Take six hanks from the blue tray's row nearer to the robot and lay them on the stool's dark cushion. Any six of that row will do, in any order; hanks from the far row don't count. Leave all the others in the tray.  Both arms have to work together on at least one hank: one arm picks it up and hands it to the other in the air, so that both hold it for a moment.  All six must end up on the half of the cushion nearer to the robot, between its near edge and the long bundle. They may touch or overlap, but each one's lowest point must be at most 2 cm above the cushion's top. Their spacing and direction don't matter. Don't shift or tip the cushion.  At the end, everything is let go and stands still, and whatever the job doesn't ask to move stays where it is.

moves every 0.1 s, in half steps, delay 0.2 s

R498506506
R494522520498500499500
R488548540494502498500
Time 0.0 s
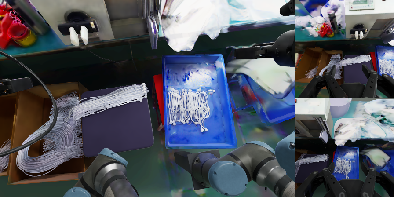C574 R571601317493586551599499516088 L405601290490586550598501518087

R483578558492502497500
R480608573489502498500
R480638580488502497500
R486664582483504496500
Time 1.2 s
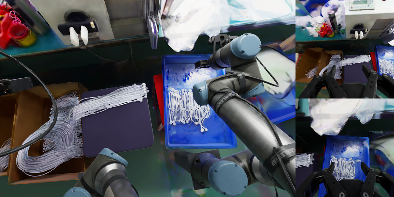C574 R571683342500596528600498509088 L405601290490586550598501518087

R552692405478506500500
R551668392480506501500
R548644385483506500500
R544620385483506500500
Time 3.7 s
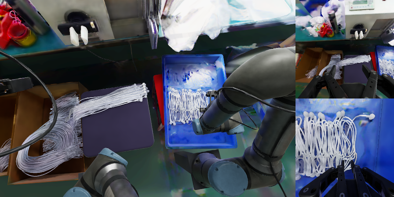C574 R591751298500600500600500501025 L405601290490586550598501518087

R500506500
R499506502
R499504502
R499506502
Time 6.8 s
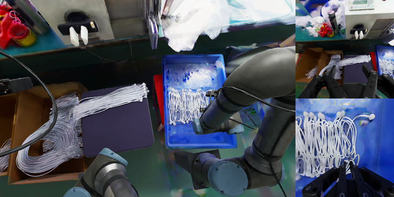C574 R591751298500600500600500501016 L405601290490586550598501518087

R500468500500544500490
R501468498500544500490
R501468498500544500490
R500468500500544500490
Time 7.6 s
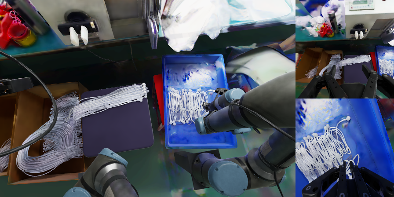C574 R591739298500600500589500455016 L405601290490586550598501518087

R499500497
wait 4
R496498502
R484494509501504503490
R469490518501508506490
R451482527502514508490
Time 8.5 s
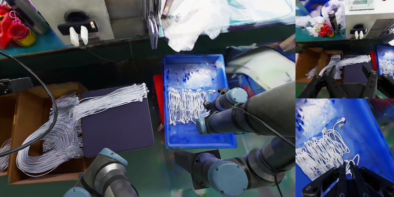C574 R591737298500600499585500447016 L405601290490586550598501518087

R434476533502518508490
R419470535502524511490
R406466536501526513490
R396460533497528515490
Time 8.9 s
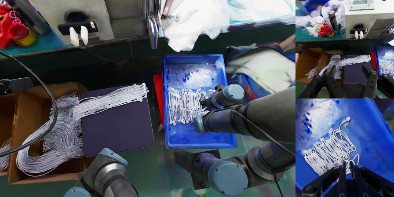C574 R581734302495600500580504440016 L405601290490586550598501518087

R385454531496528517490
R378448524493530517490
R372444515492532516490
R372440508489532517490
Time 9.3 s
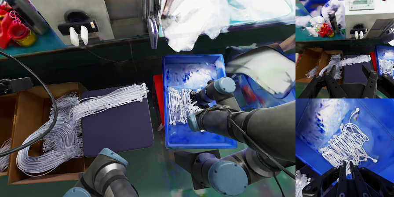C574 R562727308486599500567510426016 L405601290490586550598501518087

R373440499487530515490
R379440491487528515490
R383440484486526514490
R394442479484524513490
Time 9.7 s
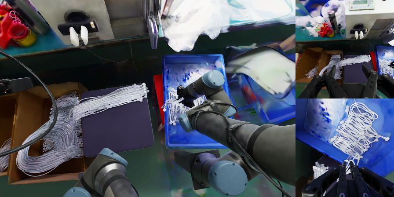C574 R539717309476597497550510414016 L405601290490586550598501518087

R405444477483520510490
R420452475484518509490
R435458478488514507490
R452470482491510506490
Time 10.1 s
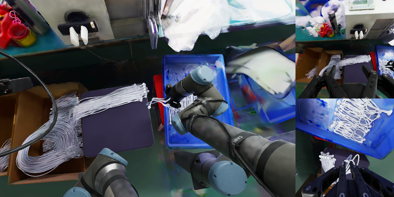C574 R520706305468594491536504407016 L405601290490586550598501518087

R471480490495506504490
R486490496
R496494499
hold
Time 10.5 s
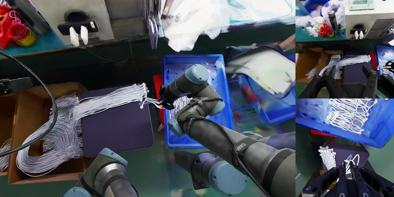C574 R513702301464593488530500405016 L405601290490586550598501518087

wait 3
L502508508500504500500
L509528530500514500500
L524562564498530499500
L547598594496546499500
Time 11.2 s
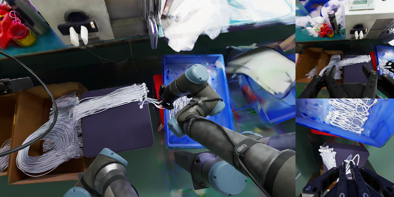C574 R512701301464593488530500405016 L405602290490586550599501517087

L579632616496560499500
L617662620497570501500
L660686610497576501500
L700704586497580501500
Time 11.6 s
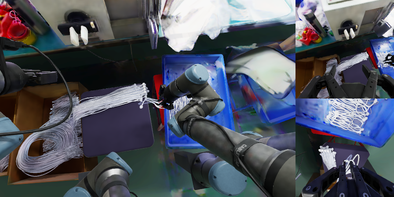C574 R512701301464593488530500405016 L415620308505587549599501487087

L731712551496584499500
L654636519497554501500
L659632489497552501500
L677642462500556500500
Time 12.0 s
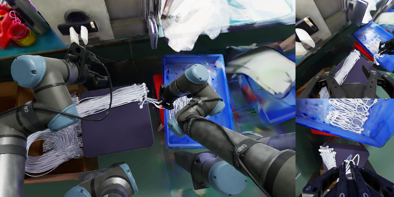C574 R512701301464593488530500405016 L450656322527588539581501441087

L658628462498552499500
L640610442498546499500
L635606424500546500500
L666630397498556499500
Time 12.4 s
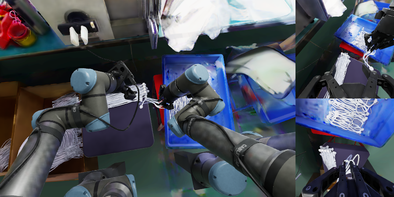C574 R512701301464592488530500405016 L478678317538588528559501419087

L618594411500542500500
L570556439497526501500
L530524470500512500500
L506506492
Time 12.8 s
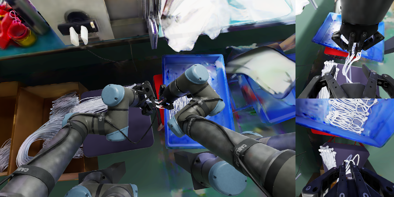C574 R512701301464593488530500405016 L502697301544588516533500406087

hold
hold
hold
hold
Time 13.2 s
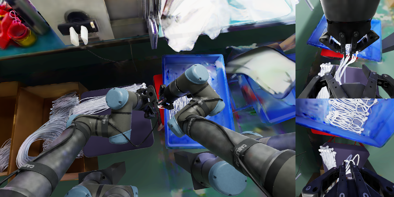C574 R512701301464593488530500405016 L504699299545588514530500405087

L500500500500500500460
L499500502500500500460
L499500502500500500460
L501498503500500500460
L501498503500500500460
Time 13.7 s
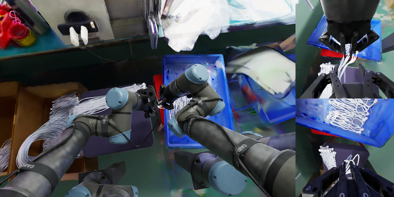C574 R512701301464593488530500405016 L504699299545588514530500405062

L499498504500500500460
L499498502500500500471
L499498502500500500483
L499498502500500500483
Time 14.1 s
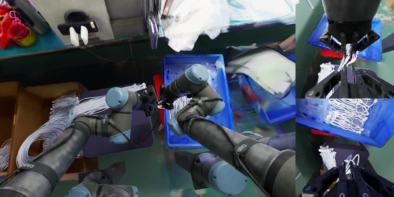C574 R512701301464593488530500405016 L504699299545588514530500405017

L501498503500500500483
L501498503
L499496502
L500498500
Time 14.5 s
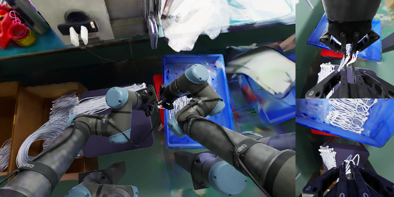C574 R512701302464593488530500405016 L504699299545588514530500405017

hold
hold
hold
hold
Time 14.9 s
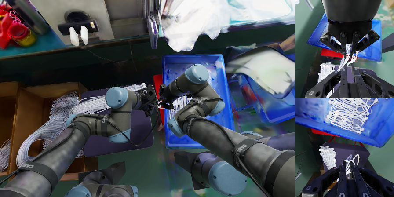C574 R512701302464592489530500405016 L504698299545588514530500405017

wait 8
R503502499500500500540
R503500499500500500540
R509494501500500500540
R517488504498500499540
R522484507500484500536
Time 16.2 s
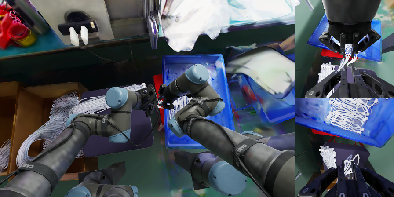C574 R512701302464592489530500405032 L504698300545588514530500405017

R522484507500468500525
R520482506502456501513
R520482506500456500500
R520482506500456500500
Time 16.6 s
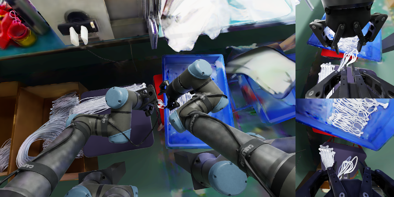C574 R516698302466593484542500409073 L504698299545588514530500405017

R520484506500456500500
R514490504500472500500
R505496503500490500500
hold
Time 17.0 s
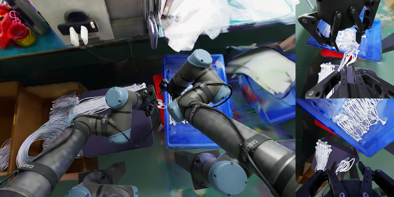C574 R520695303471593475565500424074 L504698299545588514530500405017

hold
hold
hold
R504508501503498499500
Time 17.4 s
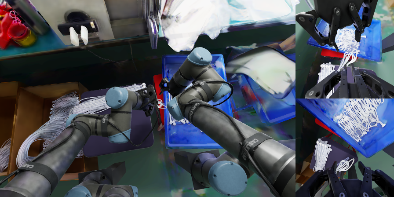C574 R520695304472593475566500425074 L504698299545588514530500405017

R513526506506494499500
R527552511510486499500
R542576516513480499500
R558596515517474497500
R572610512519468496500
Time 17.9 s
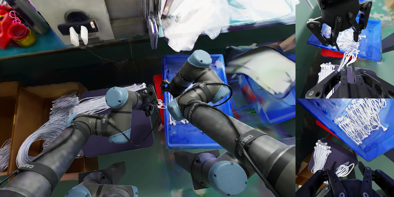C574 R523701305473594477570503429074 L504698299545588514530500405017

R583620505521464495500
R596620497522460493500
R603616487520460492500
R609606477521458490500
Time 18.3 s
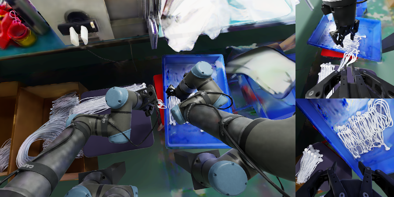C574 R536721307480597484583509445074 L504698299545588514530500405017

R610596468518458491500
R609582460518458488500
R602568455513460487500
R593552454511462488500
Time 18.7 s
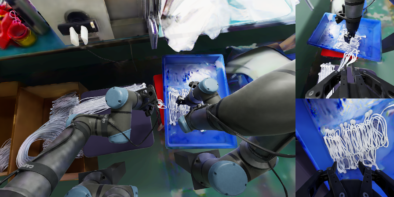C574 R555740303489599493595509470074 L504698299545588514530500405017

R581538458508468488500
R566526463507474490500
R549516470506480492500
R531508482502486497500
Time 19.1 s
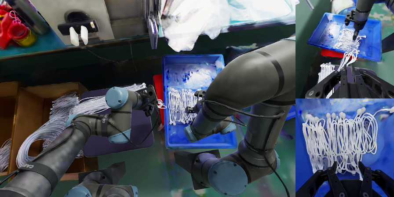C574 R572749295497600498600503493074 L504698299545588514530500405017

R514504493501494498500
R504500498
hold
hold
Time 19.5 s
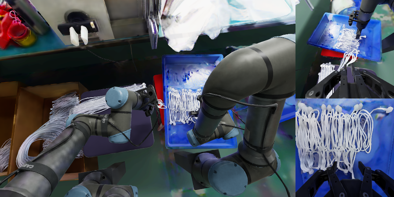C574 R577750292500600500600500501074 L504698299545588514530500405017

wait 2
L494502501
L479510503499500502490
L456524504498500503490
L435538504495502504490
L414550502495504504490
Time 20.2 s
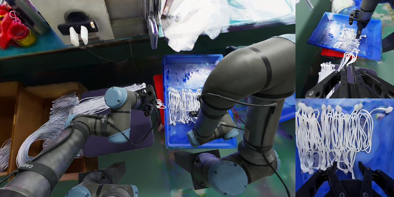C574 R577750292500600500600500501074 L502699300545588514530500405017

L397558496493504503490
L385564488492504502490
L379566476491504499490
L377566468492506497490
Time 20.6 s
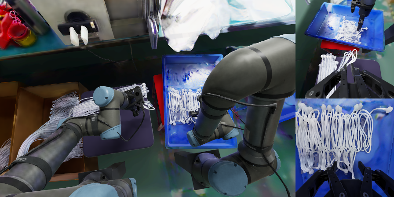C574 R577750292500600500600500501074 L486708299543590509528497404017

L379566455493506493490
L387562446493506488490
L396558435496504485490
L409550431498504484490
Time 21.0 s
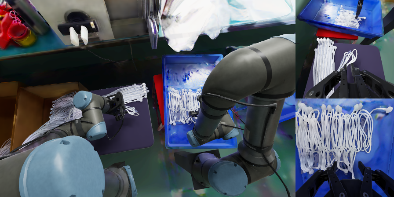C574 R577750292500600500600500501074 L464721293546589503524491403017

L423544429501504481490
L437536429503504481490
L450530430507502478490
L464522435512500479490
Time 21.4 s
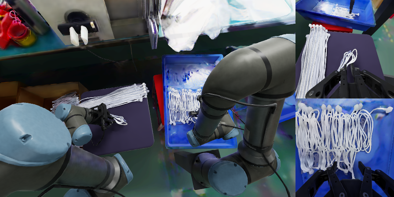C574 R577750292500600500600500501074 L448730280555584501520488403017

L474516442512500479490
L485510451513498480490
L490506462514498483490
L494502469514496486490
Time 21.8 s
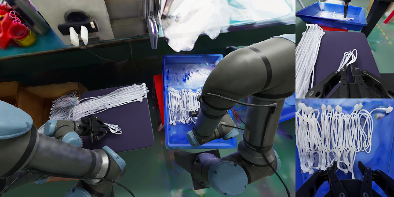C574 R577750292500600500600500501074 L441734269566575506518492402017

L496498478512498489490
L500498483510498492490
L499498490506500494490
L501500496
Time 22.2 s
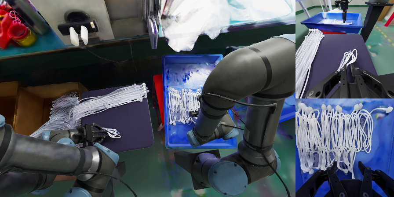C574 R577750292500600500600500501074 L440734263572568513520498402017

hold
hold
hold
hold
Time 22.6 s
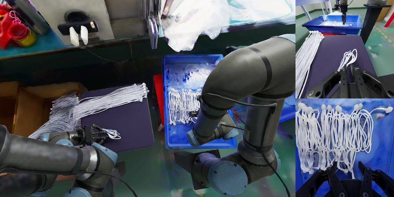C574 R577750292500600500600500501074 L440734262573567514519499402017

R501506503 L497506501
R501508503 L499512502
R499512504 L500514500
R499510504 L500512500
R499510504 L500510500
R501508503 L500512500
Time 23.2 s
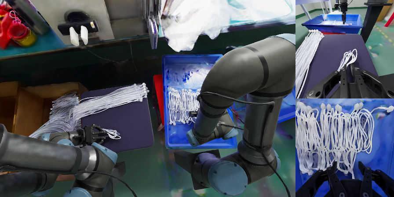C574 R577752292500600500600500501074 L440736262573567514520500402017

R501506503 L499508502
R501506503 L500506500
R499506502 L499506502
R500506500 L500508500
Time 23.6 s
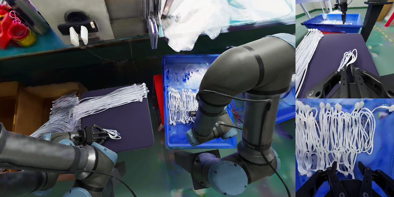C574 R577753293500600500600500501074 L440737262573567514520500402017

R500506500 L500508500
R500506500 L500506500
R500506500 L500506500
R501506503 L500504500
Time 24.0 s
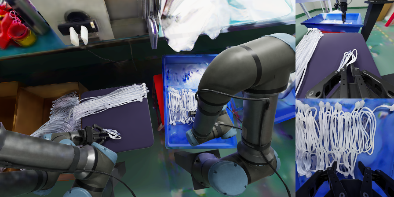C574 R577754293500600500600500501074 L440739262573567514520500402017

R501504503 L500504500
R499506502 L500502500500500500528
R500506500 L500502500500500500528
R500508500 L500500500500500500528
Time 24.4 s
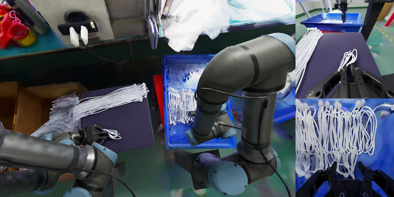C574 R577754293500600500600500501074 L440739262573567514520500402017

R501506503 L500500500500500500518
R499506502 L500500500500500500506
R500506500
R500506500
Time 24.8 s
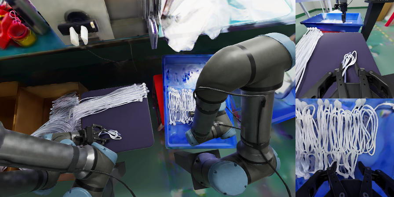C574 R577755293500600500600500501074 L440739262573567514520500402045

R500504500
hold
hold
hold
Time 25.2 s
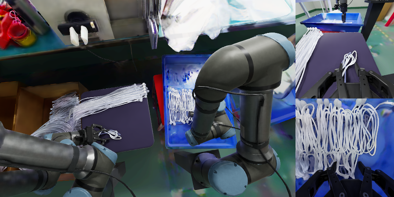C574 R577756293500600500600500501074 L440739262573567514520500402045

R502502501
R502502501
R499504502
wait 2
R502502501
R502502501500500500460
R500502500500500500460
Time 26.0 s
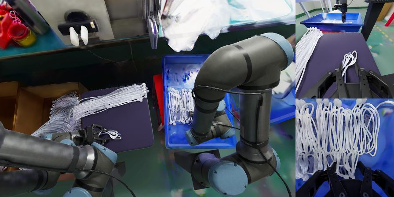C574 R577757293500600500600500501074 L440739262573567514520500402045

R500500500500500500460
R501496498498500499460
R501494498500500500460
R500488500500500500460
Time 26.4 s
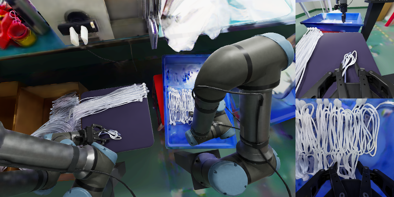C574 R577757293500600500600500501066 L440739262573567514520500402045

R500482500
R500478500
R499474497
R499474497
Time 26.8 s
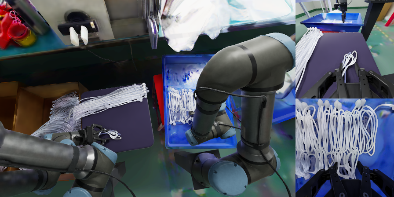C574 R577755293500600500600500501066 L440739262573567514520500402045

R501474498
R500474500
R500472500
R500470500
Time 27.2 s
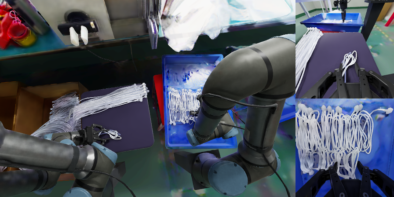C574 R577750293500600500600500501066 L440739262573567514520500402045

R501468498 L497490501
R501470498 L493480500
R499470497 L491472499
R498470499 L489472498
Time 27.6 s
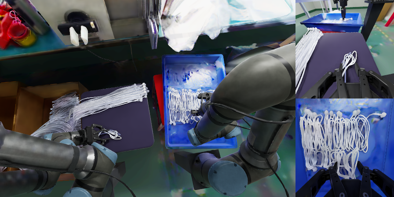C574 R577745293500600500600500501066 L440738262573567514520499402045

R500468500 L489472498
R500468500 L491472499
R501470498 L491472499
R501470498 L491472499
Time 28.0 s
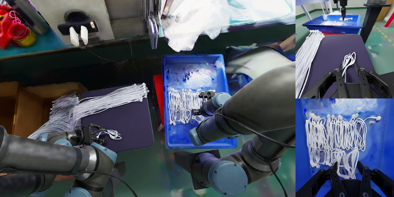C574 R577739293500600500600500501067 L438733262573567514520499402045

R501470498 L488472499
R500468500 L488472499
R500470500 L489472498
R500470500 L491472499
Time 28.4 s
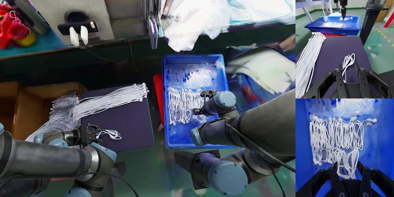C574 R577734293500600500600500501067 L437728262573567514520499402045

R500480500 L494484498
R499490502 L497494501
hold
hold
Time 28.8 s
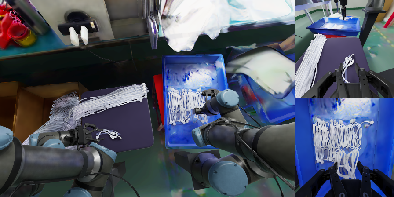C574 R577729293500600500600500501067 L435724262573567514520500402045

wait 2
R491500503
R468502515
R431502531500496500490
R391504540500492500490
R354504542500488500490
R321506534500488500490
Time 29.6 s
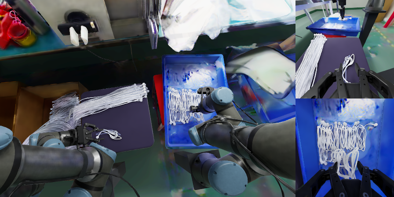C574 R569729296500600500600500502066 L435724262573567514520500402045

R295506519500486500490
R275508494500486500490
R267508464500486500490
R267510435500486500490
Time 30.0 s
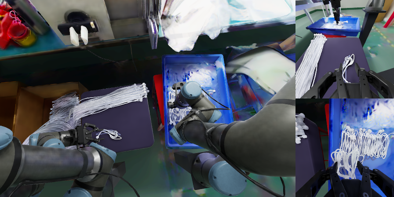C574 R536730302500600500599500510066 L435724262573567514520500402045

R279510409500486500490
R300510392498488499490
R329508385498490499490
R363506391500492500490
